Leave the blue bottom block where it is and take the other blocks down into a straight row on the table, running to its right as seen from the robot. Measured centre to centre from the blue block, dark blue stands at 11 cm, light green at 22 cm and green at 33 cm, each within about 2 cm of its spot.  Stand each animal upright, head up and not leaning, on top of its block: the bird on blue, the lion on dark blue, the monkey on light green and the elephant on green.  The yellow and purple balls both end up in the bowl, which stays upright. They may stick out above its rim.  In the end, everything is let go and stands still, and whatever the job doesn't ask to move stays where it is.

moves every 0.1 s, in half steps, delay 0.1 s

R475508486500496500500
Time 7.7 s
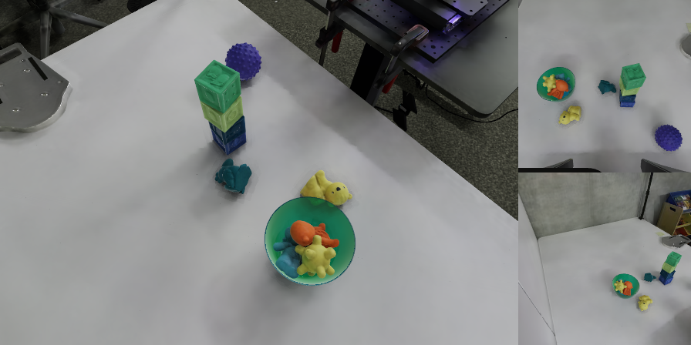C563 R536568368445568451434501575075

R451518472498492501500
R446526469500490500500
R445546471503486495500
R442550468501482496500
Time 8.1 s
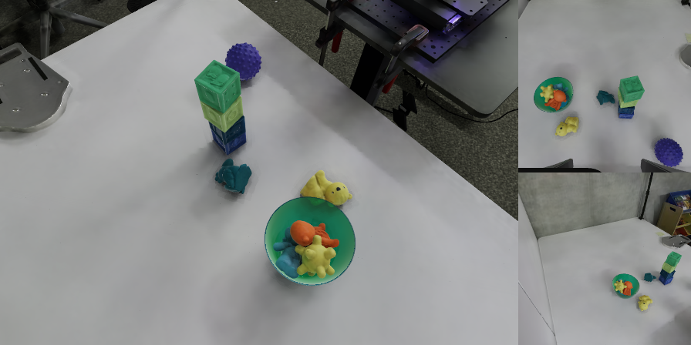C563 R529568364444565448433501574075

R434544466500482498500
R438550469500482498500
R435554470500480498500
R438556475499480498500
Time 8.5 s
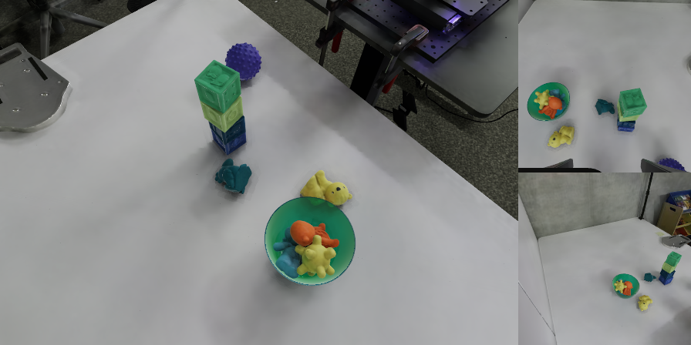C563 R517574359446563444428501570075

R437560479499480498500
R437562481498480500500
R439562481500482500500
R440568486500482500500
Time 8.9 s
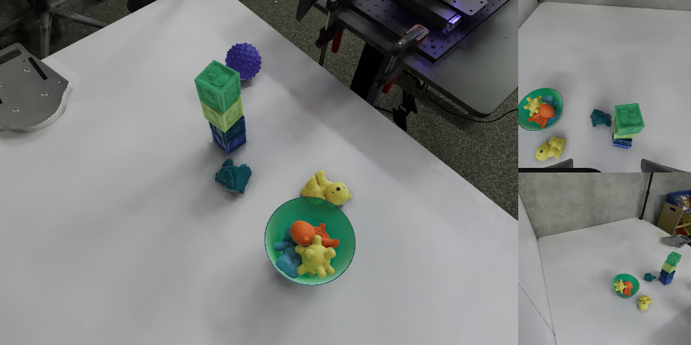C563 R505580356449560439424500565075

R445568489500482500500
R452564495498482500500
R464556496500486498500
R472548495500486498500
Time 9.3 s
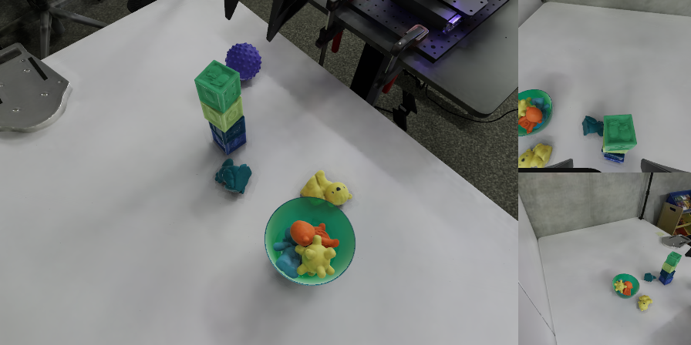C563 R496588355451558435420499560075

R477544494499488498500
R478542497499490498500
R482542500501492496500
R485542501501492496500
